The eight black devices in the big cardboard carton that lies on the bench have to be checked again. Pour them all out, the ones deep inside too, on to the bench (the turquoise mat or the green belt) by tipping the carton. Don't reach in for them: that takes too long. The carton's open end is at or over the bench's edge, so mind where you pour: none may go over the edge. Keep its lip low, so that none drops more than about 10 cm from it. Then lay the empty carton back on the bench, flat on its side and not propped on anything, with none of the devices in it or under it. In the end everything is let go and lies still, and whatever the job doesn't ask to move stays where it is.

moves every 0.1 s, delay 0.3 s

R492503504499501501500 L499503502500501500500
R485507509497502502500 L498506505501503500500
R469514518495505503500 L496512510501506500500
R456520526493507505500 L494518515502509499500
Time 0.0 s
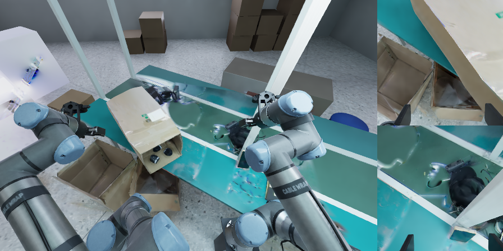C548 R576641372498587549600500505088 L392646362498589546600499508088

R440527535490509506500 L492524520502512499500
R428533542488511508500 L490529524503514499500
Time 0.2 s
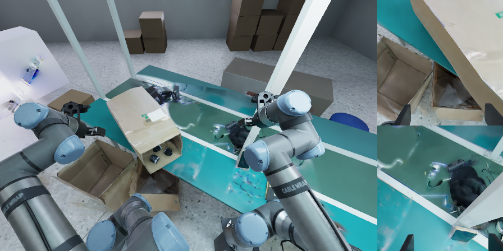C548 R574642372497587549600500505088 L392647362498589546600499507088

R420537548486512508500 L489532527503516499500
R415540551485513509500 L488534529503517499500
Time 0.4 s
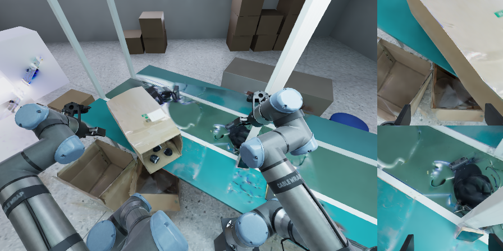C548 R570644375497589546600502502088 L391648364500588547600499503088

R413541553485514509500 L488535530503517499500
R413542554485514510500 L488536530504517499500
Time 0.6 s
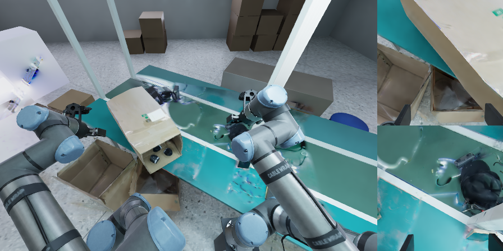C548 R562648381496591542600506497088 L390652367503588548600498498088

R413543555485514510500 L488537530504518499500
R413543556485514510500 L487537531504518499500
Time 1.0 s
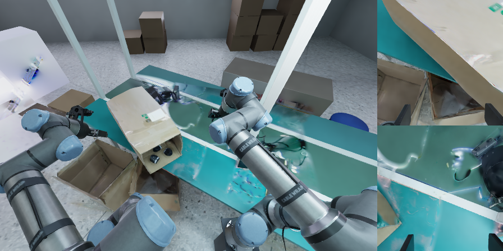C548 R542657394493595531598513485088 L388660374510587549599497483088

R416545560484514510500 L487538531504518499500
R416545560484514510500 L488538531504518499500
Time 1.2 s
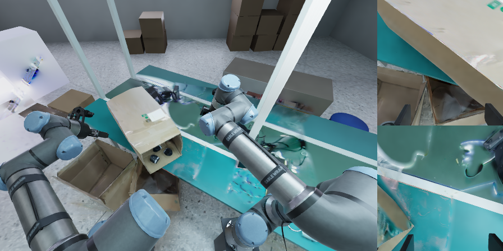C548 R532662401490596526596516479088 L386664378515586549597497476088

R417545561484515510500 L488538531503519499500
R418545562484515510500 L488538532503519499500
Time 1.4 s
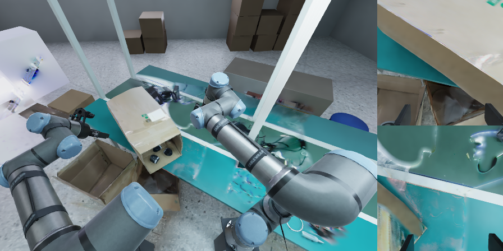C548 R522668408487597520594518472088 L385669381519585549595497469088

R419546563483515511500 L487538532504519499500
R420546563483515511500 L487538533504519499500
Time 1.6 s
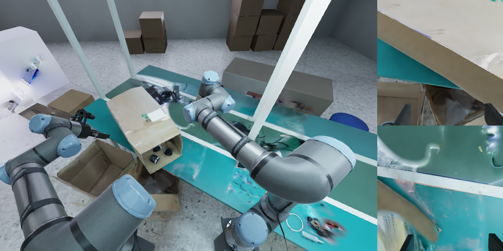C548 R512673416484598514591520465088 L383673385523584549592498462088

R422547565483515511500 L487538533504519499500
R423547565483515510500 L487538533504519499500
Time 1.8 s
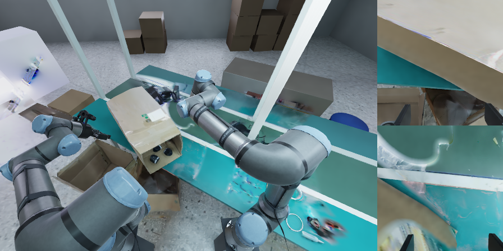C548 R502678424480598509588522458088 L382678389527583548589497454088

R424547567483515510500 L486538533504520499500
R425548567483515510500 L486539533504520499500
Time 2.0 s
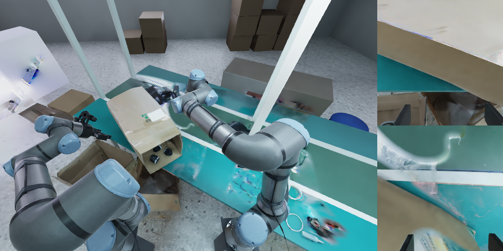C548 R492683432476597504584523451088 L380683393531582547585498447088

R431545564484514510500 L487537531504519499500
R436543560485514510500 L488535530504517499500
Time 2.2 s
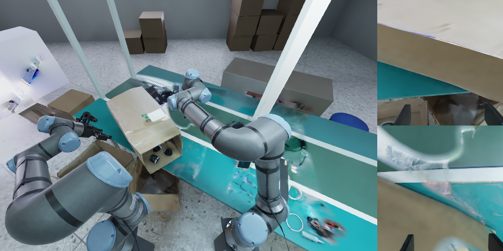C548 R483689440471596499580523444088 L379687397535582546581498441088

R446538553487512508500 L490530526503515499500
R453533546488511507500 L491527523503513499500
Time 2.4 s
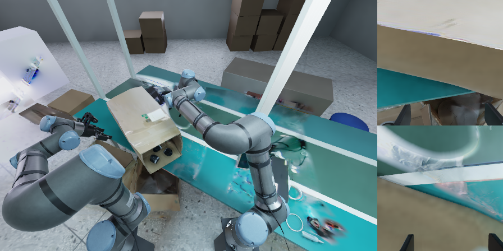C548 R472696450466594493574522436088 L377693401541581543574499433088

R463527538490509506500 L493522519502511499500
R469523531492507505500 L494518515502509499500
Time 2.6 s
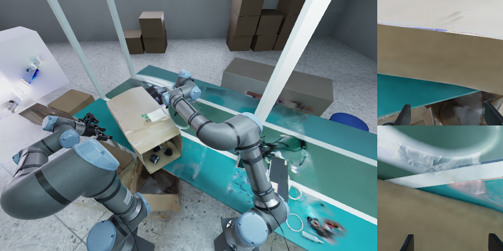C548 R466699456462592490570522432088 L376696404543580542570500429088

R477518524494505504500 L495514512501507499500
R482514518495504503500 L496511509501505500500
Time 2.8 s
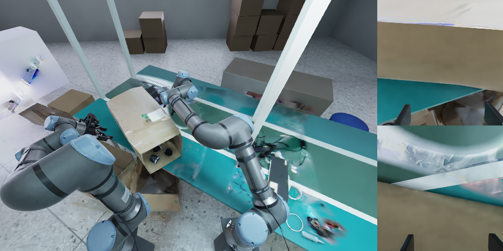C548 R459704463458590487565520427088 L375700407546579540565500424088

R489510512496503502500 L498507507501504500500
R494507507498502501500 L499504504
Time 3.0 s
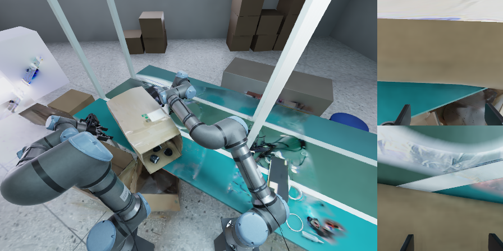C548 R457706466456589486564520425088 L374702409548579539563500422088

R497504504 L499502503
R499503502
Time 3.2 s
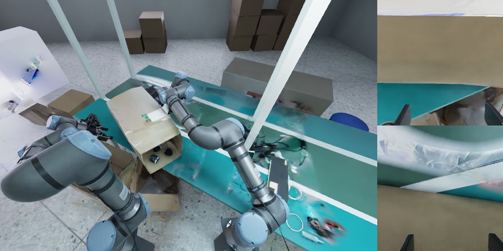C548 R454708469455588485562519424088 L374703410549578538561501421088

R500502501
hold
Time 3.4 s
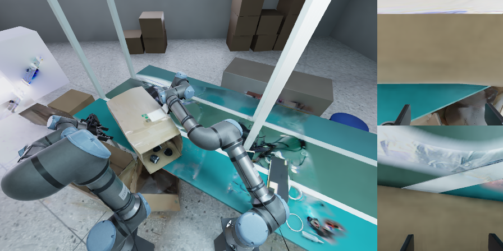C548 R453708470454587485561519423088 L374704410549578538560501420088

hold
hold
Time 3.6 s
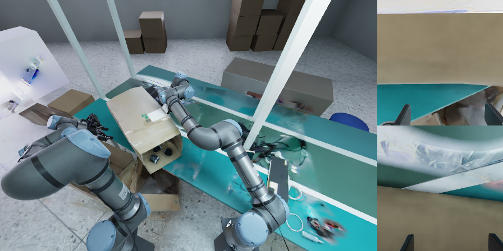C548 R453709470454587485561519423088 L374704411549578538560501420088

hold
hold
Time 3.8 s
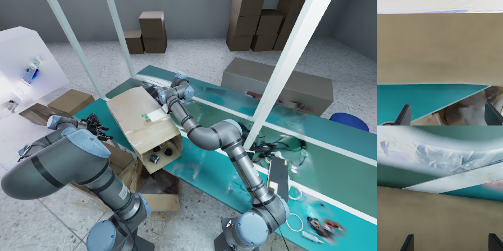C548 R453709470454587485561519423088 L374704411549578538559501420088

hold
R496499497 L507499504
R493498495 L513499509
R488497490 L523497517
R483495486 L531497524
R483493485 L532497525
R483493485 L531497525
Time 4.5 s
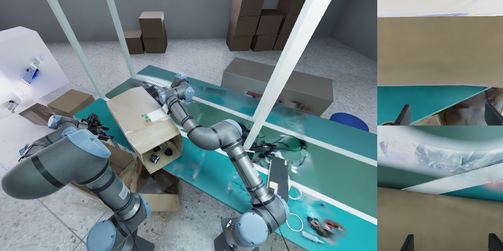C548 R453710470454587484561518423088 L375704412549578538559501420088

R486494487 L526497521
R488494489499500500500 L521498517
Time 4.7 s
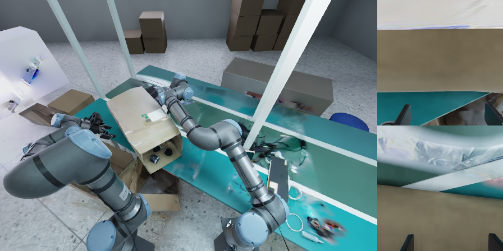C548 R451709469454587484561518423088 L378704414550578538559501420088

R491495492 L516498513
R493495494 L512499510
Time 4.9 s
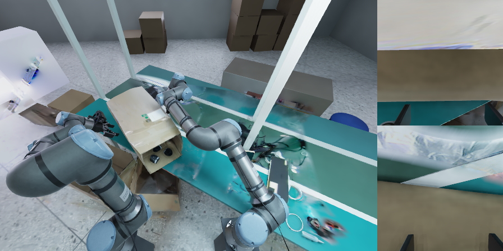C548 R449709467454587484561518423088 L382703417550578538559501420088

R495495496 L508499507
R497496497 L505500504
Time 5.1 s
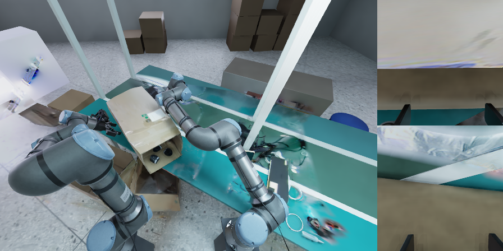C548 R447709466454587484561518423088 L385703419550578538559501420088

R497497497 L504500503
R496497497 L503499502
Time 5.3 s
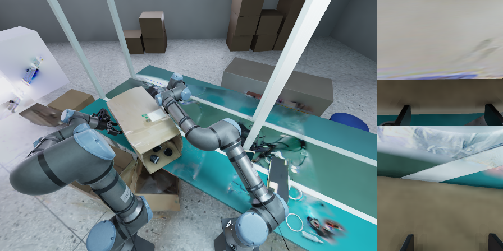C548 R447708465454587484561518422088 L387703420549578538560501420088

R496497497 L502499502
R496497497 L502499502
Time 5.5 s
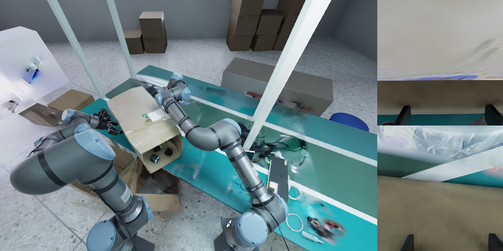C548 R447708465454587484560517422088 L387703421549578538560501420088

R496497497 L502499502
R496497497 L502499501
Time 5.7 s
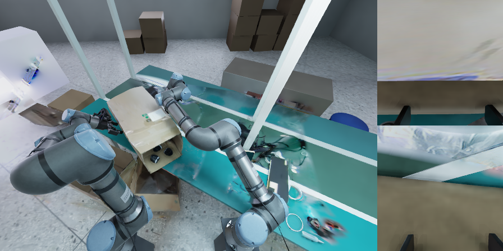C548 R447708465454587484560517422088 L387703421549579538560501420088

R496497497 L502499501
R496497497 L502499501
R496498496 L502499501
R496498496 L502499501
R496496496501499501500 L504497499
R497494496501498501500 L506495498501499500500
R498490495502496502500 L510492494502498501500
R498486494502494502500 L513488490503496501500
R499483494503493503500 L516487488503495502500
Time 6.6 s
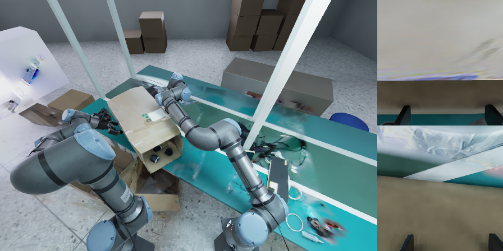C548 R447708465454587484560518422088 L387703421549579538560501420088

R499482493503493503500 L517486487503495502500
R499481493503493503500 L518486486503495502500
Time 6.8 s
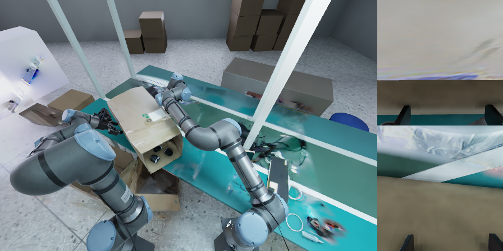C548 R447708465454587484561518423088 L388702420549579538560502420088

R499484493502494503500 L516488488503495501500
R498485492502493503500 L517489487502495501500
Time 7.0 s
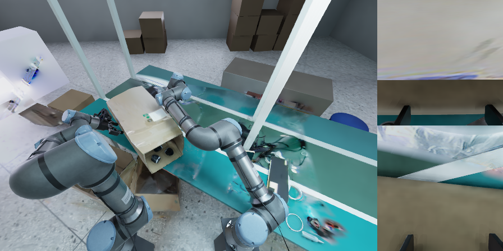C548 R448707465454587484563519425088 L389701419547579540562503422088

R499486492501493503500 L517490487502495501500
R499486492501493503500 L518490486502494501500
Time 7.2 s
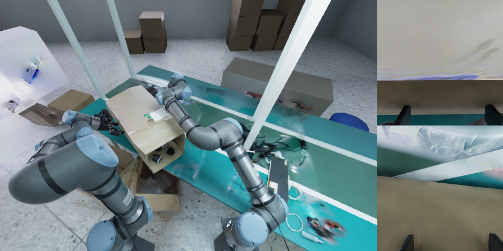C548 R448705465454587484564521426088 L391699417546578542564504423088

R499485491501493503500 L519490485502494501500
R498485492501493503500 L518490486502494502500
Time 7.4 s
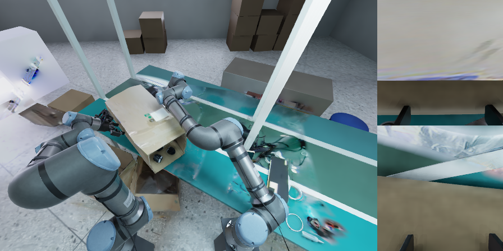C548 R449704464453587484566522428088 L392698415544578544565505424088

R498486491501492502500 L518491486502494501500
R498487491501492502500 L519492485502494501500
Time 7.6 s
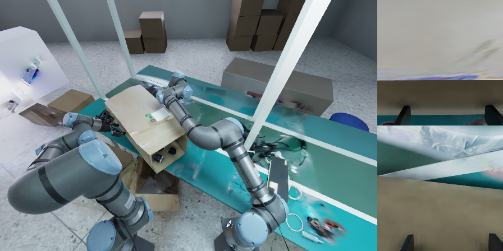C548 R449704464453587483568523430088 L394697414543578545567506426088

R499488491501492502500 L519493485502494501500
R499490491501492502500 L520494484502494501500
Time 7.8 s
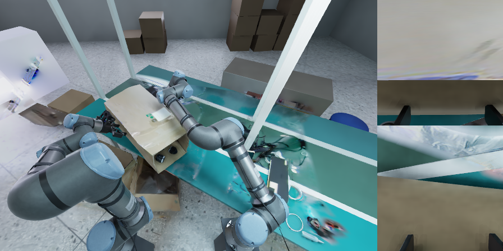C548 R450702463453586482569524432088 L396696412541578547569507428088

R499492491501492502500 L520494484502494501500
R499492491501492502500 L520494484502494501500
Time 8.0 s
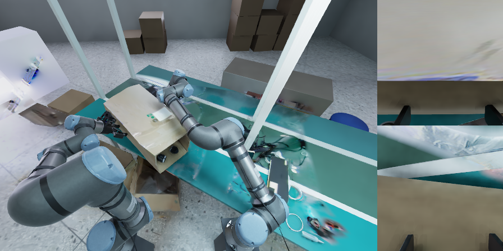C548 R450701463453586481571524434088 L398695410539578548571508430088

R499491491501492502500 L520494485502494501500
R499491490500492502500 L520495485501494501500
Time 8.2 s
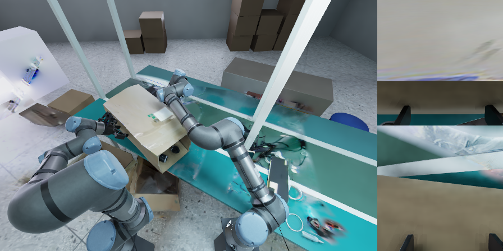C548 R451701462453586481573525436088 L400695408538578550573508432088

R499491490500492502500 L520495485501493501500
R498492490500492502500 L520496485501493501500
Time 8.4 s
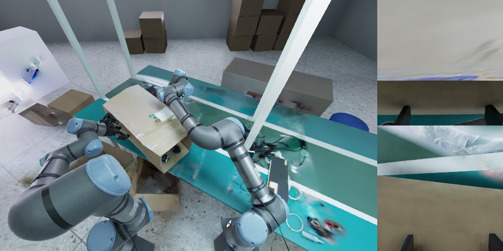C548 R451700462453586480575526438088 L402694406536578551574509434088

R498494490500492502500 L521496485501493500500
R498496490500492502500 L521496485501493500500
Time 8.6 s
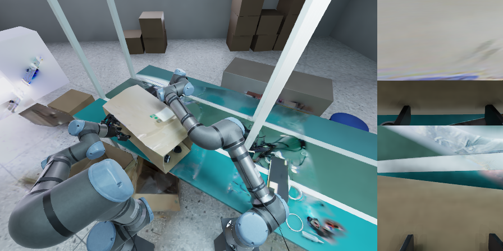C548 R452699461454586478577526441088 L404694403534578552577510436088

R498496490500492501500 L521496485501493500500
R498496490500492501500 L520496485501494500500
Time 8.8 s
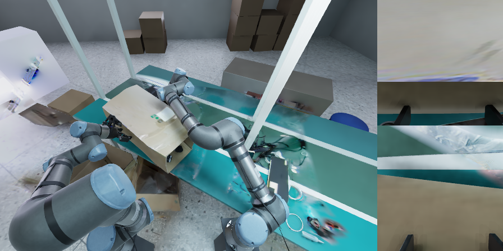C548 R452699461454586478578527443088 L406694402532578553578510438088

R498495490500492501500 L520495485502494501500
R498495489500492502500 L520495485502494501500
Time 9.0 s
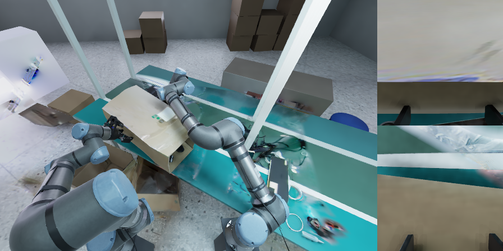C548 R453698460454586476579527446088 L408693400530578554580510441088

R498494489500492502500 L520495485502493501500
R498494489500493502500 L520494485501493501500
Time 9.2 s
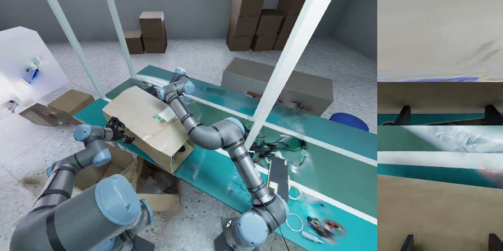C548 R453698459455586475581528448088 L410693398529578555582510443088

R499493489500493502500 L520494485501493501500
R499493489500492502500 L520494485501493501500
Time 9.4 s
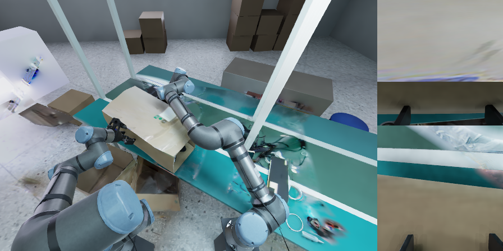C548 R453698459455586474582528450088 L413693396527578556583511445088

R499492490500492502500 L519494486502494501500
R499489490500492502500 L519493486502494502500
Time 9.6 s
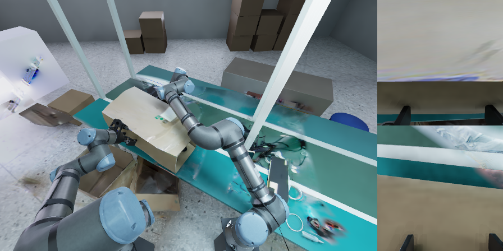C548 R454698458456585473583529453088 L415692394525578557585511448088

R499489490500493503500 L519492487502494502500
R499491489500493503500 L519491487502494503500
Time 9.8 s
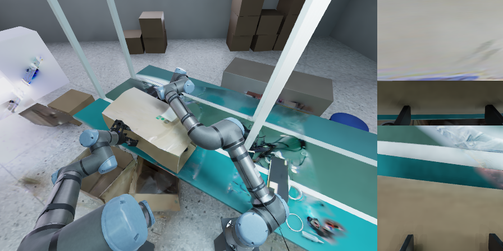C548 R454698457456585472585529455088 L417692392523578558586512450088

R499491489500493503500 L519491487502493503500
R499489489501493503500 L519491486502493503500
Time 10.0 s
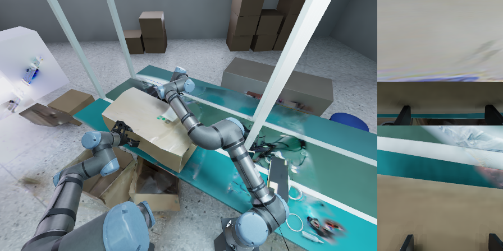C548 R454696456456585471586530458088 L419691390521578559587513453088

R499487489501492503500 L519490486502493503500
R499487489501493503500 L519490487502494503500
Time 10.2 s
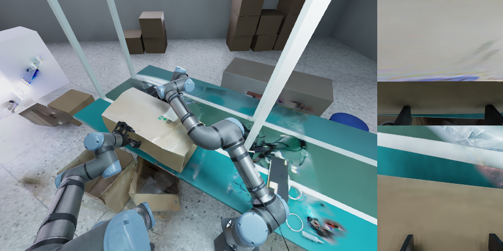C548 R454696456456585470586531460088 L421690389518578560588514455088

R499487489501493504500 L519490487502494503500
R498485489501493504500 L518489488502494503500
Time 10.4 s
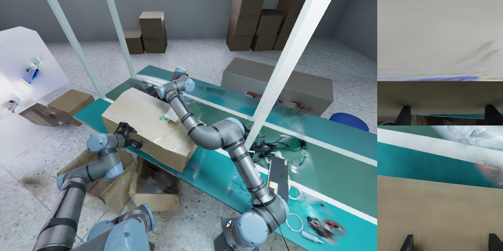C548 R455695455456584469587532463088 L424689386515578561590516459088

R499485489501493504500 L519489488502494503500
R499485489501493504500 L518489489502494503500
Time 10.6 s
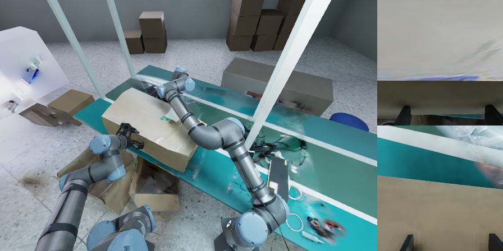C548 R455695454456584468588533465088 L426689385513578562590517460088

R499485489501493504500 L518488489502494504500
R499484488501493505500 L518488489502494504500
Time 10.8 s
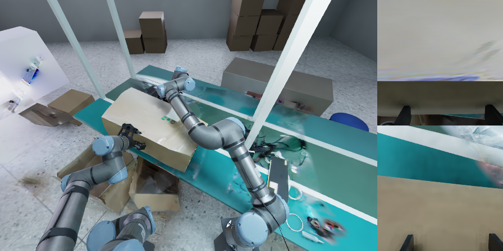C548 R455693453456584468588534468088 L428688383510578562591518463088

R498484488501493505500 L518487488502494504500
R498486489500494504500 L515489490502495504500
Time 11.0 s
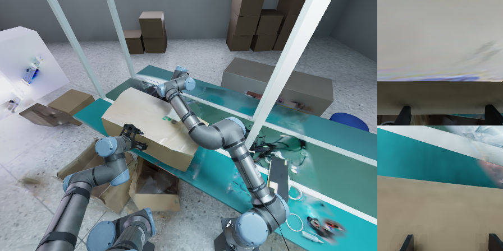C548 R455692452456583467589536471088 L430686382508577563592519465088

R498484488500493505500 L517486489502494505500
R498482488501493506500 L519484488503493506500
